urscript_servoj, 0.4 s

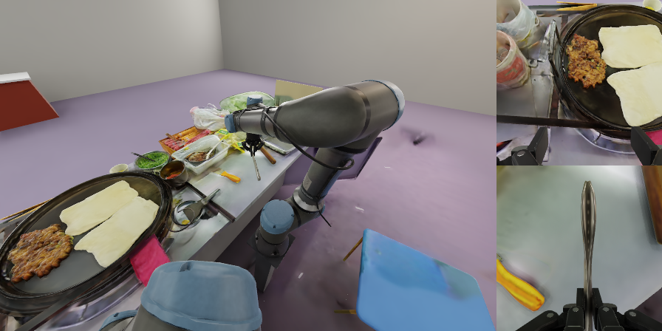R joints -112 -85 -118 -69 91 19, 337 -584 174, 0 0 -100, -67 -75 0, 11. L joints -47 -54 -109 -85 72 41, 377 360 430, 49 -1 -87, -2 -100 -1, 88. Camera -120 0 728, 49 -58 -66, -77 -64 0
servoj([-1.9614, -1.4785, -2.0564, -1.2000, 1.5955, 0.3345]) # right
rq_move(224) # right
servoj([-0.8124, -0.9385, -1.9076, -1.4868, 1.2502, 0.7122]) # left
rq_move(0) # left

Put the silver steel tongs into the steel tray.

servoj([-2.0631, -1.6786, -1.7813, -1.2708, 1.5965, 0.4177]) # right
rq_move(254) # right
